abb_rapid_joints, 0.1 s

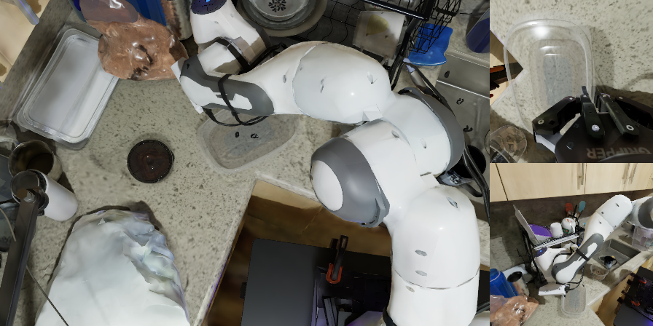R joints 20 46 18 -93 -16 121 100, 497 361 38, -22 -15 -96, 80 54 -26, 13. Camera 50 290 1211, 26 3 -97, 11 -99 0
MoveAbsJ [20.2,45.6,18.2,-92.9,-15.7,120.9,99.8], vmax, fine, tool0;
g_MoveTo 13.4;

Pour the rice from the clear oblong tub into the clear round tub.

MoveAbsJ [20.4,47.0,18.1,-91.0,-15.7,119.3,99.8], vmax, fine, tool0;
g_MoveTo 0.0;
